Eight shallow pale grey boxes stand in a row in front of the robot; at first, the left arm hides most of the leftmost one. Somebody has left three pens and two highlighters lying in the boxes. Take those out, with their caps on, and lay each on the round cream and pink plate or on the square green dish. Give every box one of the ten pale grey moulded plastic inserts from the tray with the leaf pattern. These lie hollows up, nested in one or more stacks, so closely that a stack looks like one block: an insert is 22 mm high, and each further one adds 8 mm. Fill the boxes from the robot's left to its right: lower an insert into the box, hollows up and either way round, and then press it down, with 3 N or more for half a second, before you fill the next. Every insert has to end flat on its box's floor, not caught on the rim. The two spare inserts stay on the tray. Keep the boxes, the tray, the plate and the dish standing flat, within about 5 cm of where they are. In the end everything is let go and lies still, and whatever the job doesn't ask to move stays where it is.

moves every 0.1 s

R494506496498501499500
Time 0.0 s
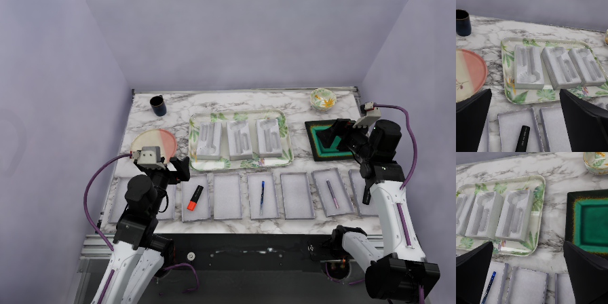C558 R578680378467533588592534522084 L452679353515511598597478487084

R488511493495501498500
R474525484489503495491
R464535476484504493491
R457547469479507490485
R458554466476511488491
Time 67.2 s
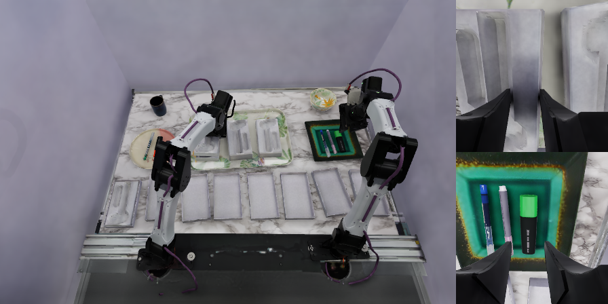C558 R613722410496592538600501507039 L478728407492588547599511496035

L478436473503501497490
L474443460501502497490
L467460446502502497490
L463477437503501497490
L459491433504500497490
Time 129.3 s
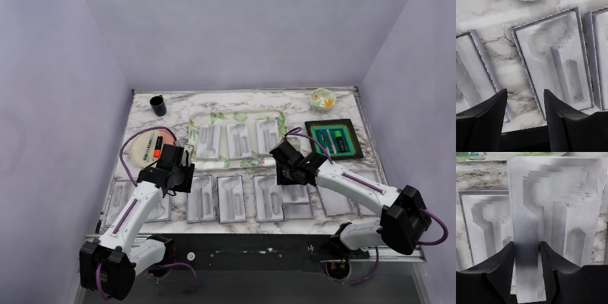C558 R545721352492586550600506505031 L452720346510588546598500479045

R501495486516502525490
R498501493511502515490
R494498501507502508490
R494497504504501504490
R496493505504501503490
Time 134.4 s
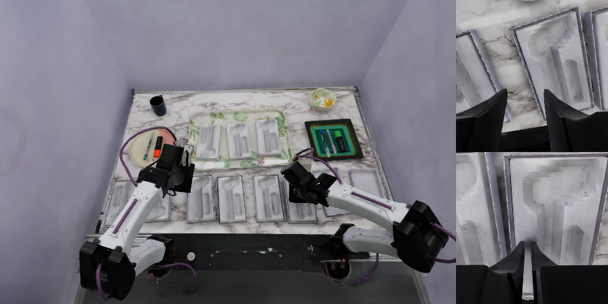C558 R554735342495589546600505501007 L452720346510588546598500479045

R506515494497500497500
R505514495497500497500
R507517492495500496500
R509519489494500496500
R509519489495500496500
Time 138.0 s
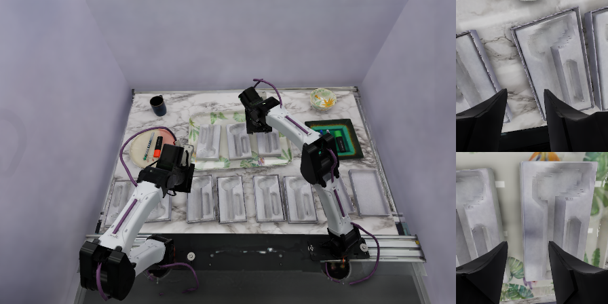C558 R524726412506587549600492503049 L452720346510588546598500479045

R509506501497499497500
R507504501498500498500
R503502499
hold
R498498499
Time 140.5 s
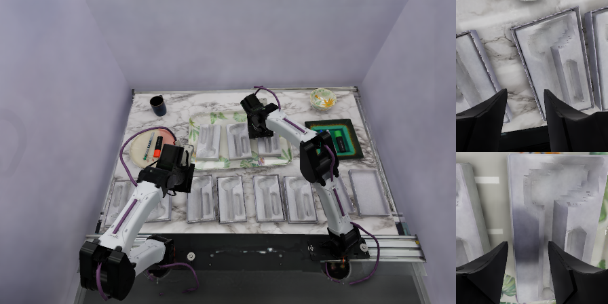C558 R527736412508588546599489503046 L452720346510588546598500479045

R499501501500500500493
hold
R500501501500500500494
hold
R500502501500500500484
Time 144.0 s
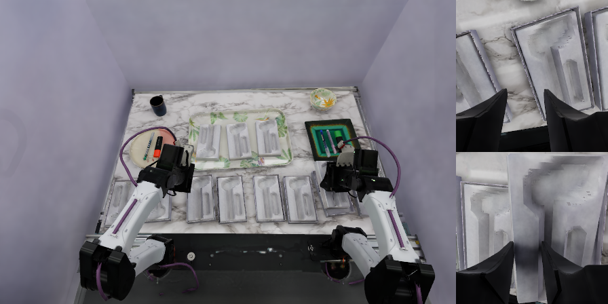C558 R582722350475580555597522513032 L452720346510588546598500479045

R490498502504494504490
R491499501503495504490
R491500500502495503490
R493500499501496503490
R495501499500497502490
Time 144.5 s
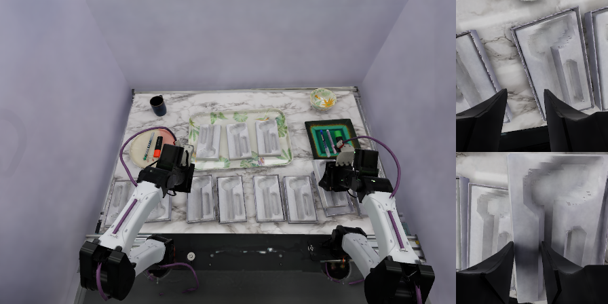C558 R580721350471578556596523517032 L452720346510588546598500479045

R497501499
R499501499
hold
hold
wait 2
R502509499497503494490
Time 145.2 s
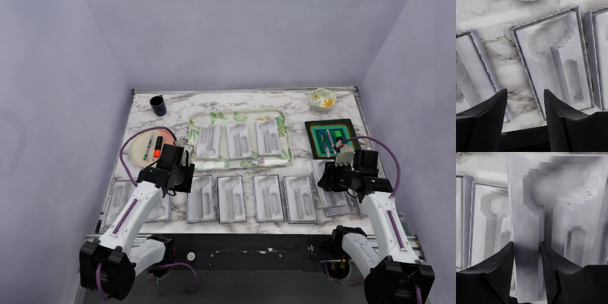C558 R580721350470577555595524519032 L452720346510588546598500479045

R504516498494505489490
R505518497496504490490
R507515496499503494490
R511511496501504497490
R511507497502504498490
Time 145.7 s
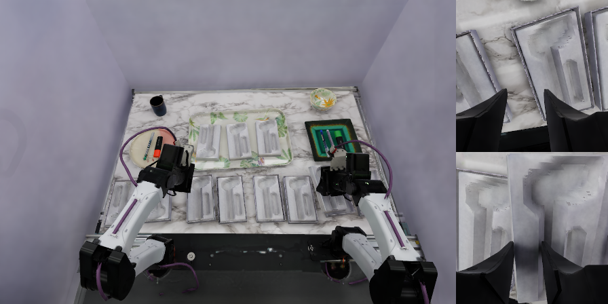C558 R580727348475582552597518518032 L452720346510588546598500479045

R509507492498503498490
R507510486494501498490
R505513484491501499490
R505516482488500499490
R505508489490500499490
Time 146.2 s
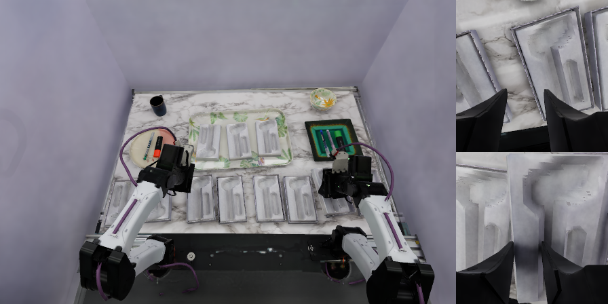C558 R582729346476583551597517517032 L452720346510588546598500479045

R506501494491500498490
R508500495491500498490
R509499497492500497490
R513500498493500497490
R514500498494500497490
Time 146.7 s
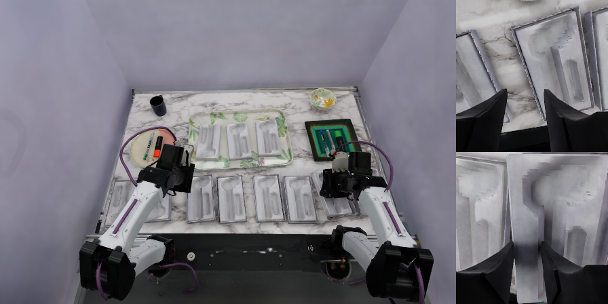C558 R584732345477588542597518516032 L452720346510588546598500479045

R518499499495501496490
R519498499497501496490
R523496505500502492490
R527494510503504489490
R518501503502503490490
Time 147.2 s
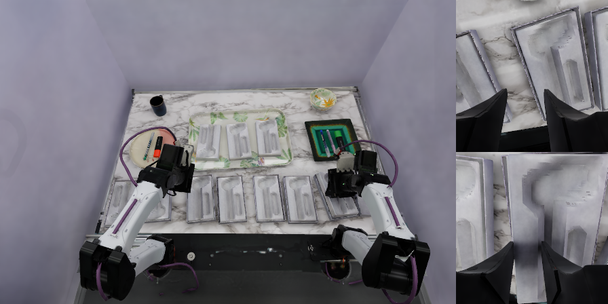C558 R589733345480589540598515514032 L452720346510588546598500479045

R509508497501503491490
R504508496501502493490
R503508495501502493490
R503505497500503495514
R503504497499503496513
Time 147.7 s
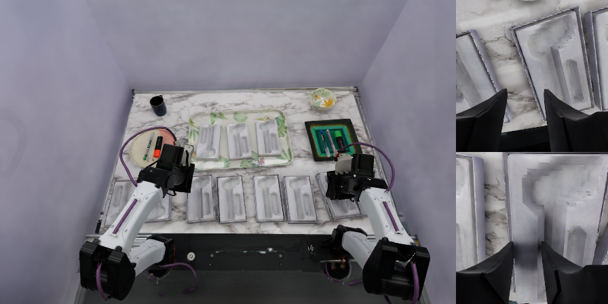C558 R590735345486589543599508515032 L452720346510588546598500479045

R504496499499503496511
R503486502500503497500
R501485502500503498492
R499485502500503499492
R499487506503503499484
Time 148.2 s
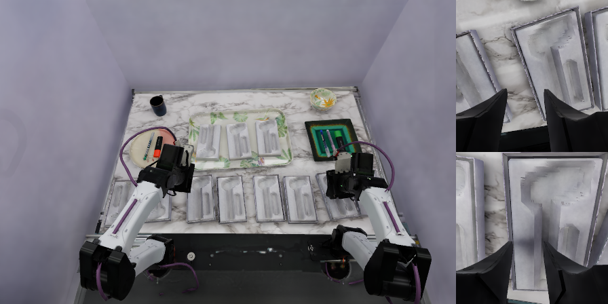C558 R590733346488589544599506515035 L452720346510588546598500479045

R501489510504504499484
R501502501500504499484
R501515493496504499485
R500518492495503499487
R500518491495503499492
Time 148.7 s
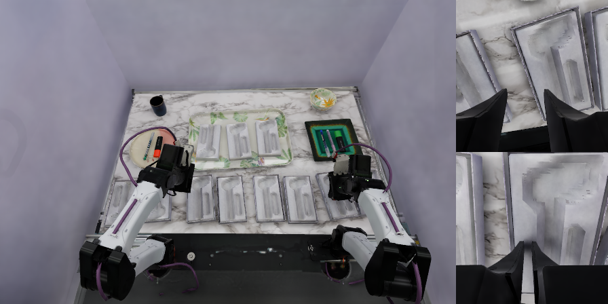C558 R590736345489590543599505514007 L452720346510588546598500479045

R501512495496503499500
R500514492495503500500
R499516490495502501500
R498517489495501502500
R497517489495501502500
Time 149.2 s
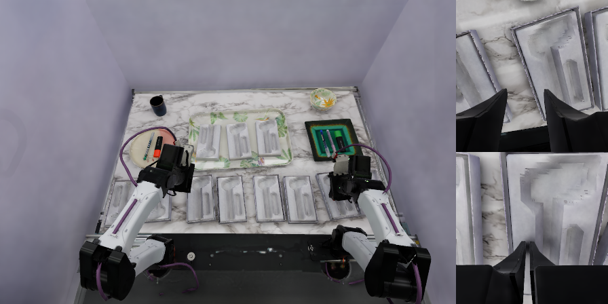C558 R590736345489589544599505514005 L452720346510588546598500479045

R497516489495500503500
R496516489495500503500
R496516489495500503500
R496516489495499503500
R496516489494500502500
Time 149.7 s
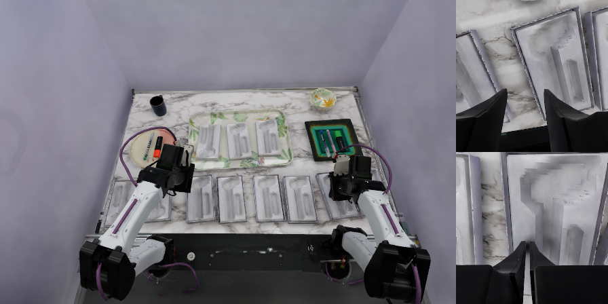C558 R590736345489589544599505514005 L452720346510588546598500479045

R496516489494499502500
R496516489494500502500
R497516489494500502500
R497516489494500502500
R499495496497500501500
R501473502500500500500
R493462511499502498500
R485454519498504496500
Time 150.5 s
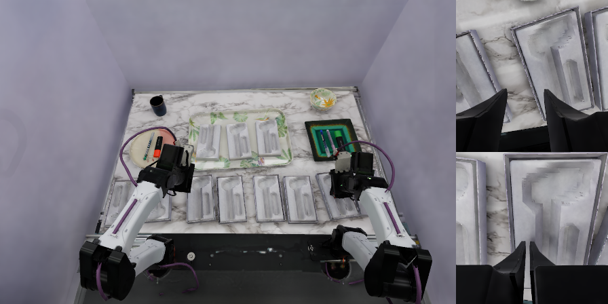C558 R590733346488589544599506515005 L452720346510588546598500479045

R467463539501505495512
R455479550501509495512
R451490557501512494517
R451490566504515494509
R453487567506515494514
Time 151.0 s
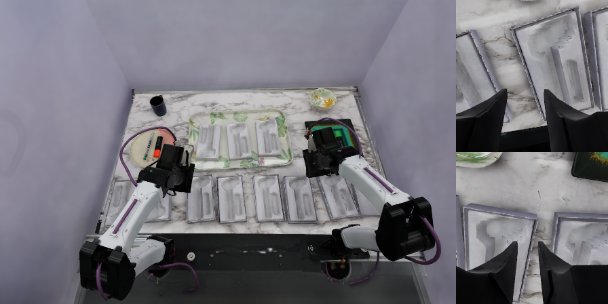C558 R571726362492591541598500520025 L452720346510588546598500479045

R455488564506514494509
R455489561505512495514
R455491561504511495509
R454492561504510494512
R453494560503510493507
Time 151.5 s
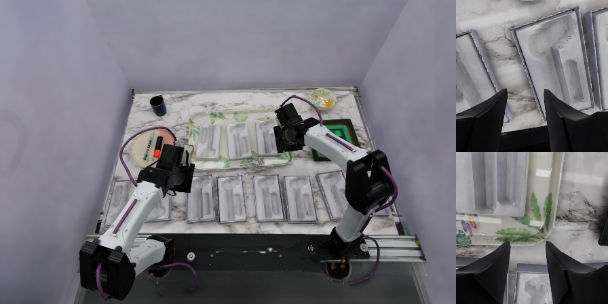C558 R549724387498589545599496514042 L452720346510588546598500479045

R455502555502510492507
R458509551501510491500
R467513542501510491500
R475514533500509491500
R487509520500508491500
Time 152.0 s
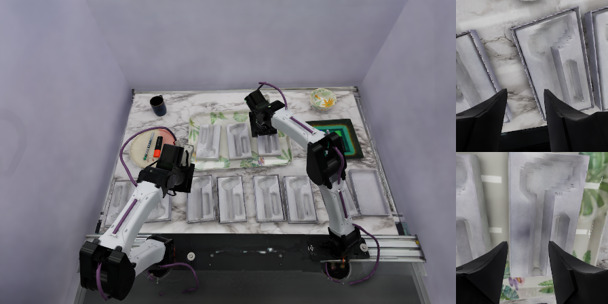C558 R528729411504588547599490509049 L452720346510588546598500479045

R495503512500507492500
R503499503500506493500
R506496499500506494500
R507496497500505495500
R506496497501505496500
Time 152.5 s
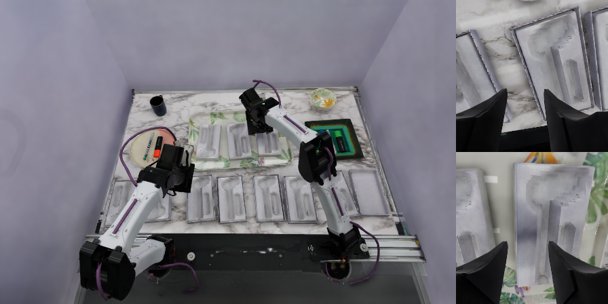C558 R526730413508588546599488507049 L452720346510588546598500479045

R505497498501504496500
R505498498501504496500
R504498499501504496500
R502498499501503498500
hold
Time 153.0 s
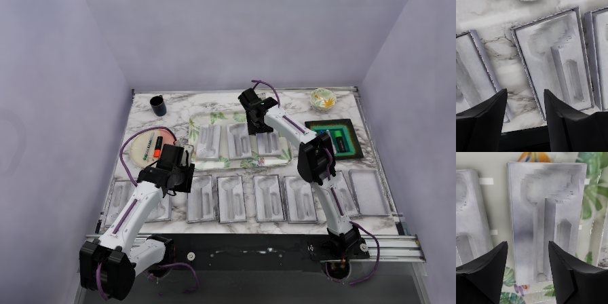C558 R527729413512587547599485503049 L452720346510588546598500479045

hold
hold
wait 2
R500511500
R499521501
R499528501
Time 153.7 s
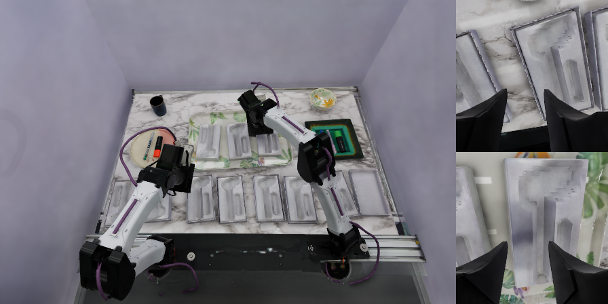C558 R528732412514588546599483503049 L452720346510588546598500479045

R498528502
R497519505
R496512505502499502500
R496506506503499502500
R497504504
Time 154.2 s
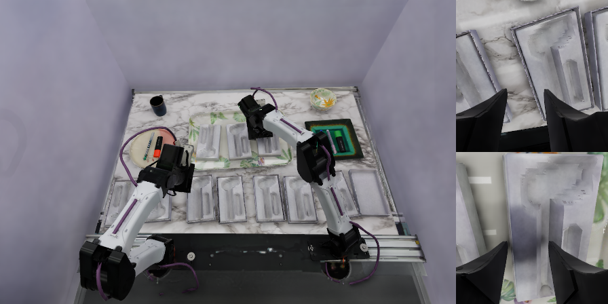C558 R528738412513588546599484503049 L452720346510588546598500479045

R498504503501499501494
R498502503501499501494
R498501503501499501492
R499501502
R500502500500499500495
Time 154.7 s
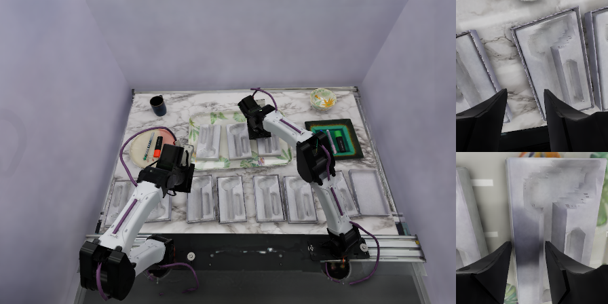C558 R527738413512587548599485502040 L452720346510588546598500479045

R500502499
R501501499499499500492
R500500499500500500484
R500500499500500500484
R500500499500500500484
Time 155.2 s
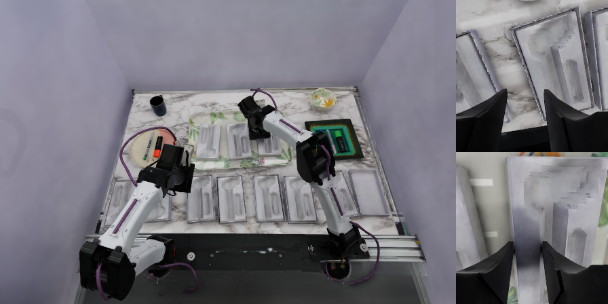C558 R527739413513587548599484503034 L452720346510588546598500479045

R500500499500500500492
R500499500500500500492
R499480501502500502492
R498461503505500503490
R499455502505500503490
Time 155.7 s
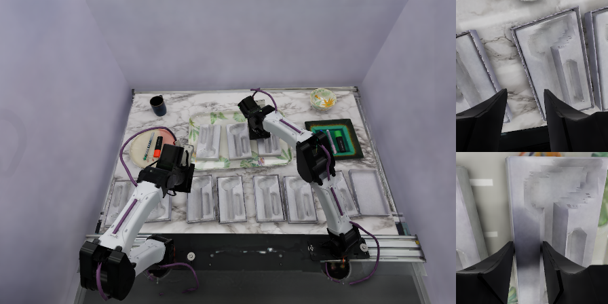C558 R527739413513587547599484503034 L452720346510588546598500479045

R500449501505500503490
R500442501505500504490
R500439501505500503490
R511442493501498503490
R522447484497497502490
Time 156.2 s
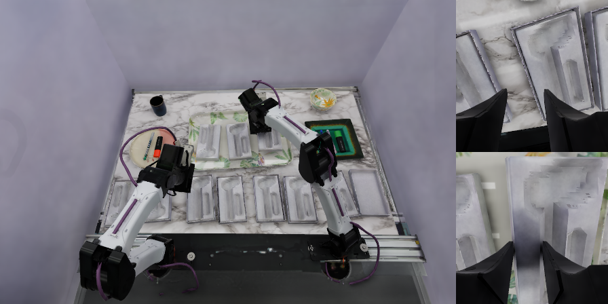C558 R527727413511586549599486503034 L452720346510588546598500479045

R536447474498497502490
R544446470501497504490
R559457461502498504490
R563465459504499505490
R565472459505499505490
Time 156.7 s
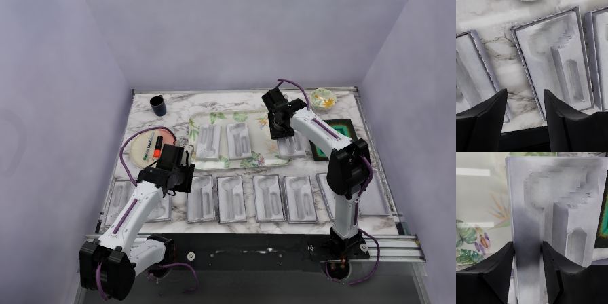C558 R545717398510589545599486506034 L452720346510588546598500479045

R563475462506498505490
R559479465506497506490
R556482465505496507490
R553485464506494511490
R552487464506492514490
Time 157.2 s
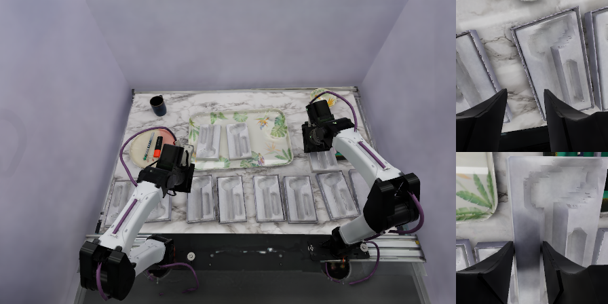C558 R575712378505589546600492504034 L452720346510588546598500479045

R556488462510491518490
R558486463513490521490
R560493460515492519490
R560499458516494517490
R546516464512493512490
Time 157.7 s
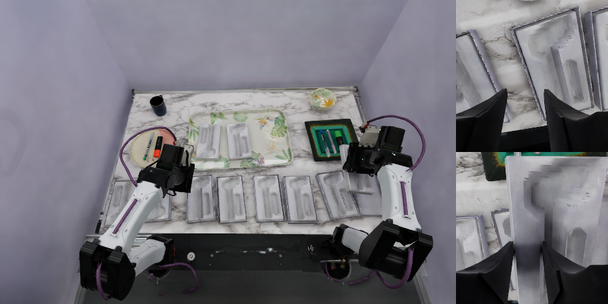C558 R606713360493582556599512495034 L452720346510588546598500479045

R534527471508492510490
R516527482505491507490
R509521491505491505490
R503508500506492503490
R501500505507494502490
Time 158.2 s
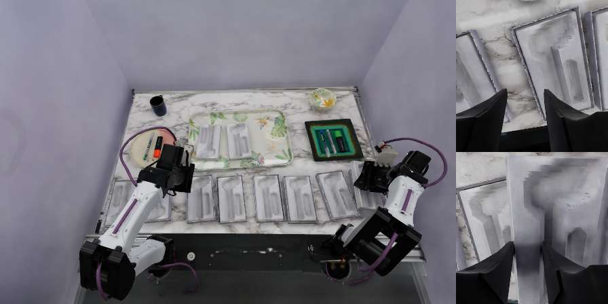C558 R614723350486581557598519497034 L452720346510588546598500479045

R498495508506495502490
R497495507505497502490
R497495506504497502490
R497496505504498503490
R497496504503498503490
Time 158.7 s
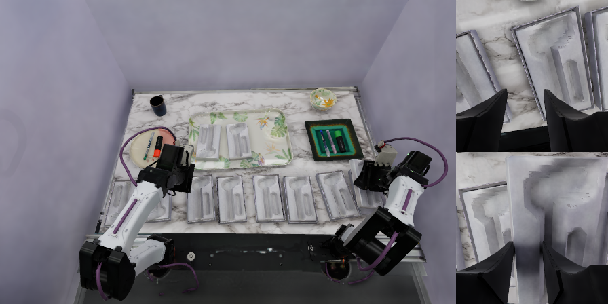C558 R614722351484579559598519501034 L452720346510588546598500479045

R498497503502499502490
R499498502
R500498501
R501498501
R501498501
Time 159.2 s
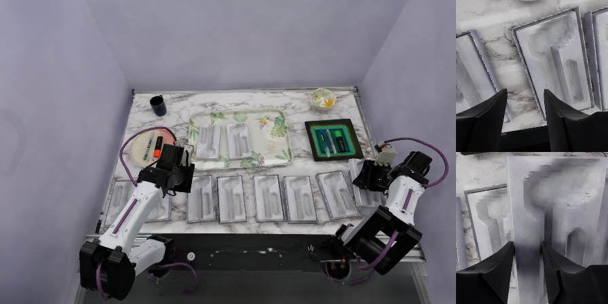C558 R613722352482578560598521502034 L452720346510588546598500479045

R502498501
R501498501
R501498501
R501498501
R502498500
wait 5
R504507499497503494490
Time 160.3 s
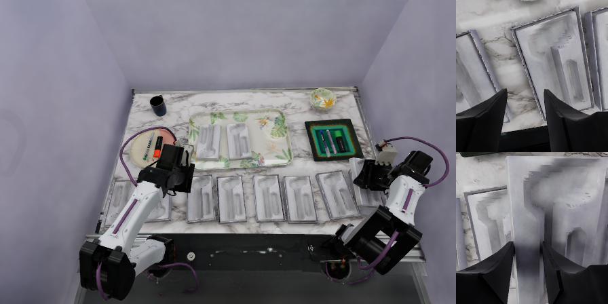C558 R614722352482578560598520502034 L452720346510588546598500479045

R508513500495505488490
R509517498497504489490
R507519495499503493490
R507518491500503497490
R507516490500502498490
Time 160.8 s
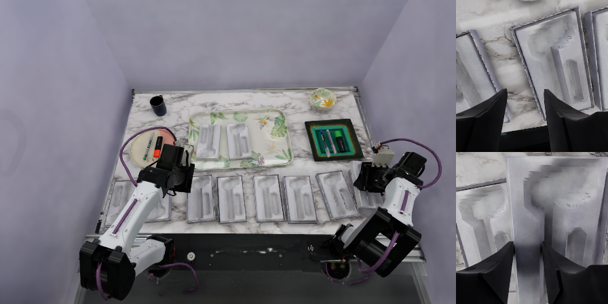C558 R615726351490581558599513499034 L452720346510588546598500479045

R505519484495502499490
R502523478489502500490
R500524477488501500490
R498525476486501502490
R503516483489501500490
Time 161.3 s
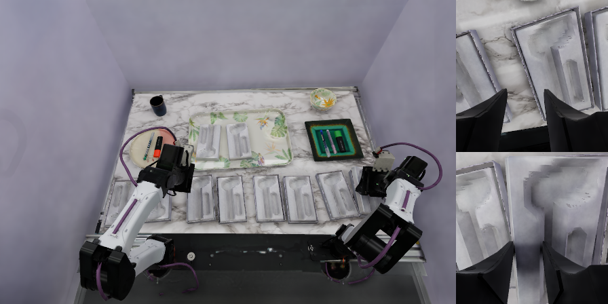C558 R618730348492585553599511497034 L452720346510588546598500479045

R508507490490501498490
R509505492491501498490
R510504493491500498490
R510507494492499499490
R509508493492499500490
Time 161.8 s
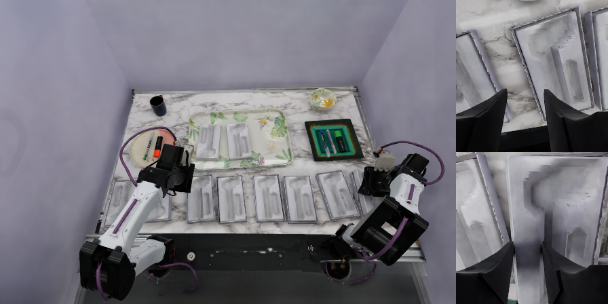C558 R621732347493589545599510496034 L452720346510588546598500479045

R516506497496500497490
R522503500499500494490
R523501500501500493490
R523500502501500492490
R512508496499500495490
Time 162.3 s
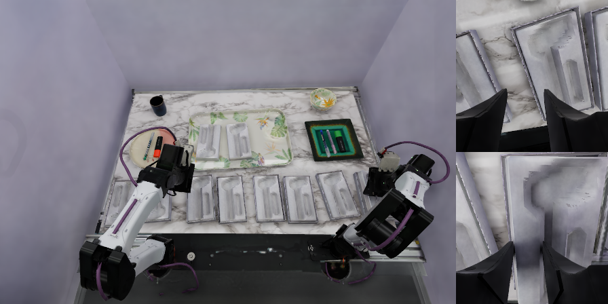C558 R626733346495590544600508495034 L452720346510588546598500479045

R501516491497500498490
R499513491498500497490
R499509492500500496490
R500504494500500496514
R500503494500500497512
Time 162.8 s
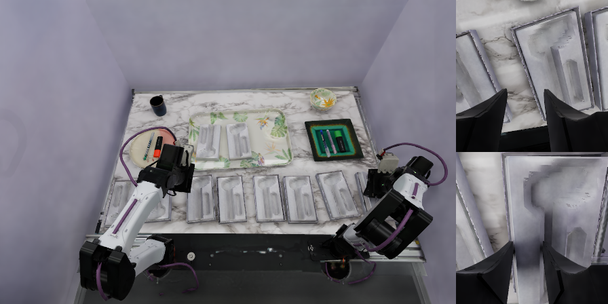C558 R627734346497589545600505496040 L452720346510588546598500479045

R502497496500501497510
R503491498
R498489500500501499492
R494488502500501499492
R491500499500501500484
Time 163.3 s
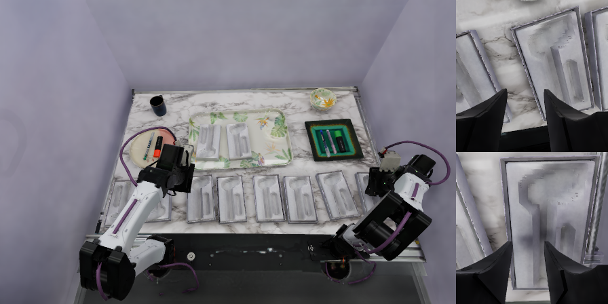C558 R627732347499589546600503496037 L452720346510588546598500479045

R489511494498501501484
R489519492497502503484
R490524491495502504484
R492521494496502503486
R495518496497501502490
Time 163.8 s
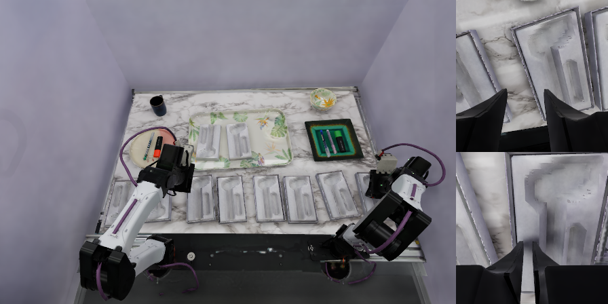C558 R625735345497590544600505496009 L452720346510588546598500479045

R494517495497501502500
R492516493497501502500
R490519491496501504500
R488521490496500505500
R488520491497500506500
R488520491498499506500
R487520491498499506500
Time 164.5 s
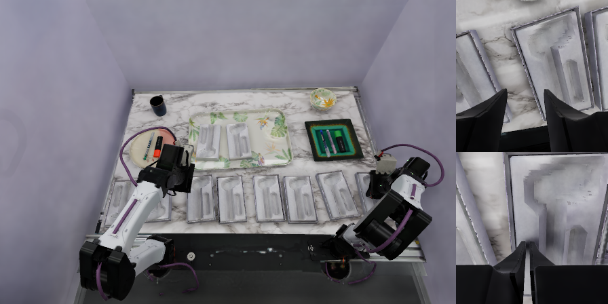C558 R626736346498589545600505496005 L452720346510588546598500479045

R486520492498499506500
R487520492497498505500
R487520491497499505500
R487520491497499505500
R488520491497499505500
R487520491497499505500
R487520491497499505500
R495493497499499501500
R503466502501500498500
R503449501501501498529
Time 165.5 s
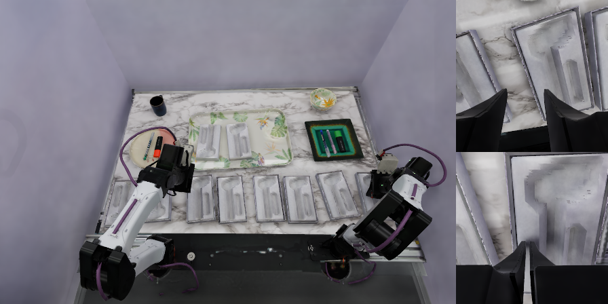C558 R626732346497589546600505495009 L452720346510588546598500479045

R502436501501501497529
R495457494499500501532
R487484487495500505513
R486504485493500507509
R487508489494500506500
